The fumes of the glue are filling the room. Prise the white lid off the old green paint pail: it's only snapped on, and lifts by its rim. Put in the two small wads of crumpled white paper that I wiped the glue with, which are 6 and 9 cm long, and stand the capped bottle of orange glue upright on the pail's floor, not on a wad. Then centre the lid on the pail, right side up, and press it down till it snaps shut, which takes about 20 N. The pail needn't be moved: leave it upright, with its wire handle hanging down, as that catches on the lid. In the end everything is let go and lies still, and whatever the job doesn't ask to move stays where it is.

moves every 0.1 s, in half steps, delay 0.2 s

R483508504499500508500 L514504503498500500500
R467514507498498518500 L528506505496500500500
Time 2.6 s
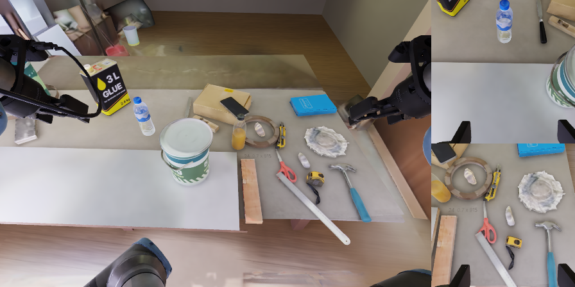C548 R588589343501589545600499500088 L408587344502588548600498498088

R426532519498498540500 L563514512490500501500
R397544526497496556500 L587520515486498503500
R366558533495496572500 L616526521482498502500
R358562534495496576500 L624526522480498502500
R352564536494496580500 L612524521482500502500
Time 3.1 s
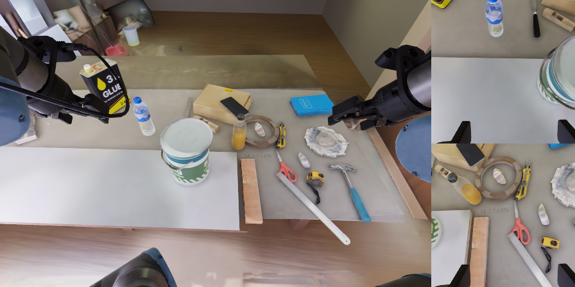C548 R573595347476586544596526502088 L421590346501591541600499499088

R354562536494496580500 L595520517484500502500
R368556531495496572500 L561514512490500501500
R383550527496496564500 L543508508494500499500
R399542522497496554500 L516502504
R408540521495496550500 L508500503
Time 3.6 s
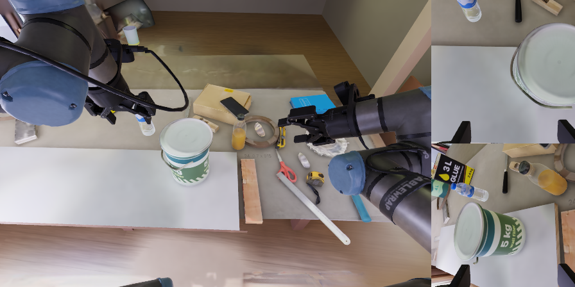C548 R544608354432561540567574502088 L442594350500595530600500499088

R416536520496496546500
R420536518496498544500
R422534516496498544500
R422536518496498542500
R428532519498496540500
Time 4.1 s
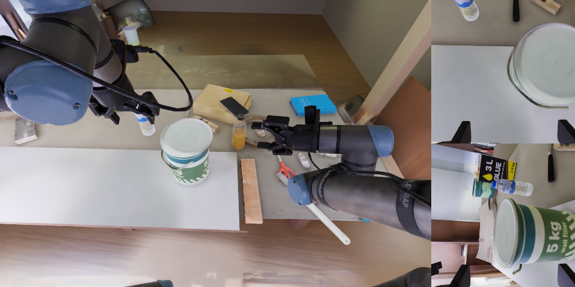C548 R522616359412530537533594502088 L444595350500596529600500499088

R436528516499498534500
R455520512497498526500
R467514509498498518500
R483506506499498510500
R492504503
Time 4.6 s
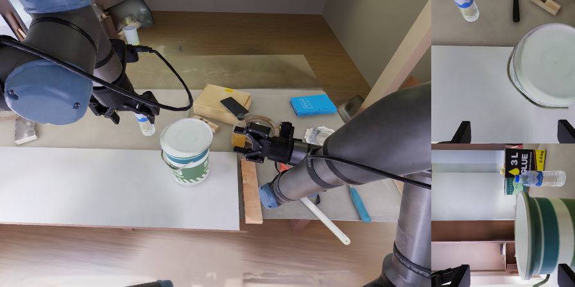C548 R507623363406504535504600500088 L444595350500596529600500499088

hold
hold
hold
hold
R493506505500496500460
R485512511500492500460
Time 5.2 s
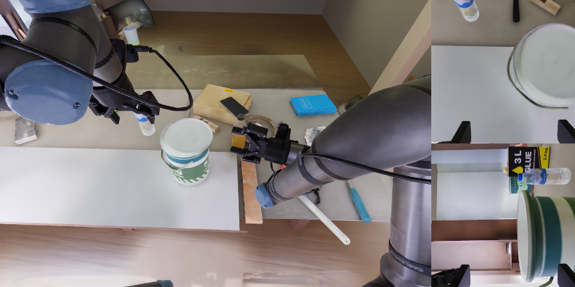C548 R505624364406500534500600500088 L444595350500596529600500499088

R474522518500488498460
R470526521500486498460
R468524523500484500471
R466522521500484500479
R468514517500486500495
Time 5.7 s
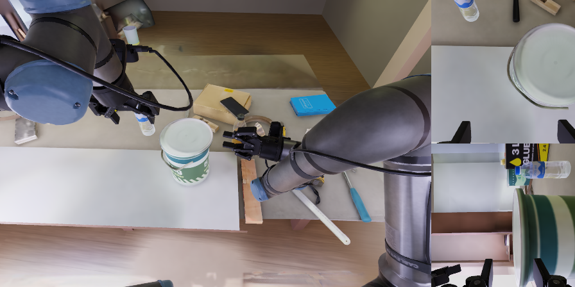C548 R500627367404500527500600500037 L444595350500596529600500499088

R471508513500490500500
R473502507500494500500
R475500506
R480500504
R482500504
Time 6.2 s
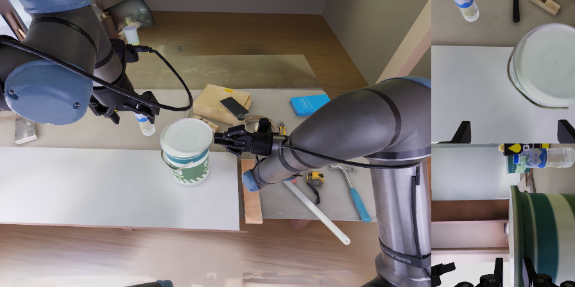C548 R493630370402500518500600500023 L444595350500596529600500499088

R486500503
R490500503
R494500501
hold
hold
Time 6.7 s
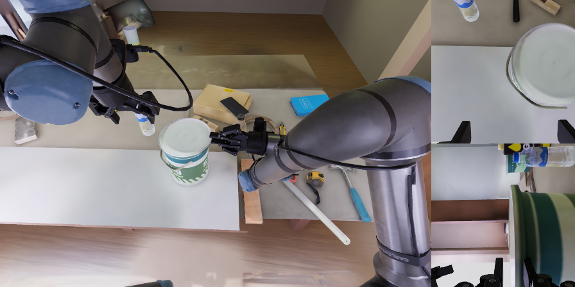C548 R490630371402500518500600500023 L444595350500596529600500499088

hold
hold
R500500500500498500476
R500500500500498500476
R500500500500498500478
R500498500500500500495
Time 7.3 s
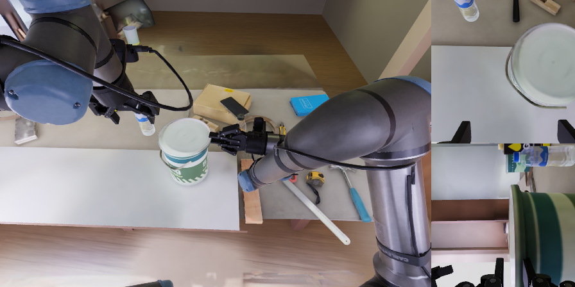C548 R490630371402500518500600500014 L444595350500596529600500499088

R500494500
R502490500
R502486500
R502484500
R500488500
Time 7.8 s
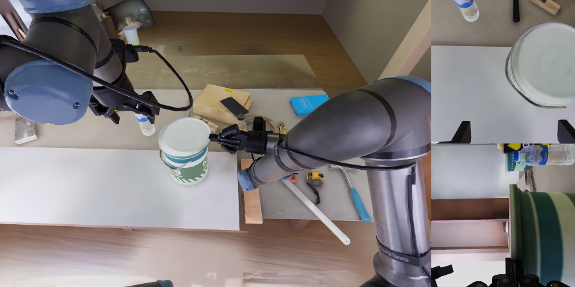C548 R490629371402500517500600500004 L444595350500596529600500499088

R500494500
hold
hold
R500482498 L500500500500500500464
R500466498 L500500500500500500464
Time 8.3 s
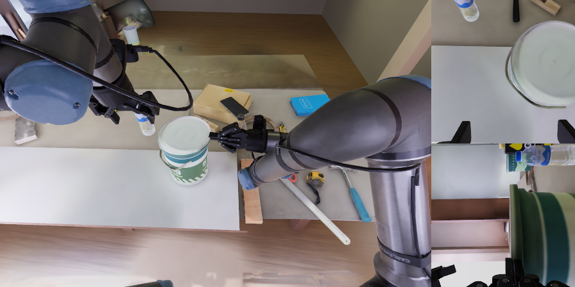C548 R490628371402500517500600500004 L444595350500596529600500499088

R514450499500504500497 L500500500500500500465
R526444499500506500497 L500500500500500500482
R570466499500518500497 L516506504498498500500
R605492498500524500497 L531514507
R641514500500534500497 L570534519494496497500
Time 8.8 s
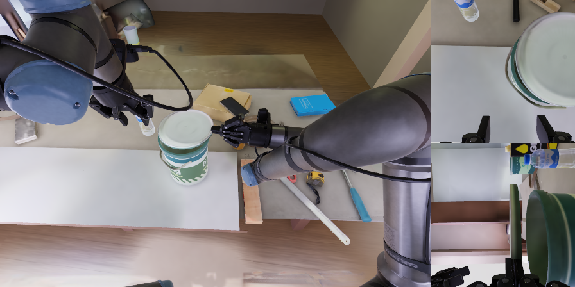C548 R493619371402500520500600500004 L444595350500596529600500500052

R651512499500536500497 L598550528492496497500
R659514497500538500497 L627566535488494497500
R661514498500538500497 L637568538488494497500
R661516498500538500497 L643572538488494495500
R661514498500538500497 L643572538488494495500
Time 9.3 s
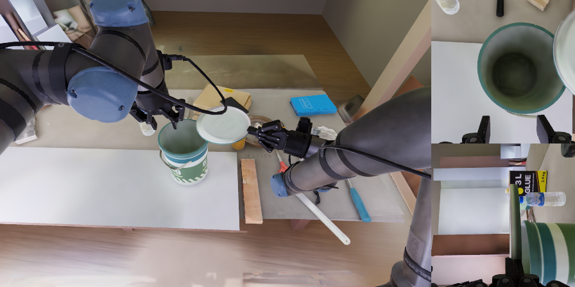C548 R521620371410500543500600500004 L460603355501597525600499502052

R659514497500536500497 L643572538488494495500
R659516497500536500497 L645572540488494495500
R659518497500538500497 L643572540488494495500
R659518497500538500497 L643572538488494495500
R661518498500538500497 L643572538488494497500
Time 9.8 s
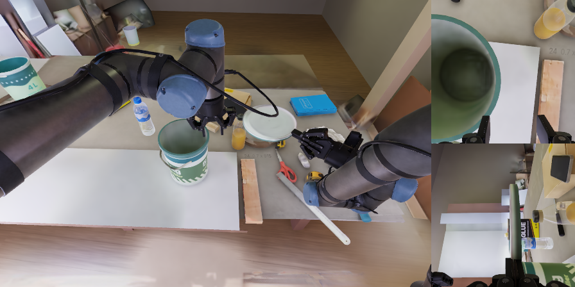C548 R562624370428500570500600500004 L497621365504599515600495508052

R661518496500538500497 L645572538488494497500
R661516496500538500497 L645572538488494497500
R661516498500538500497 L643572536488494495500
R661516498500536500497 L643574538488494495500
R661518498500538500497 L643574538488494495500
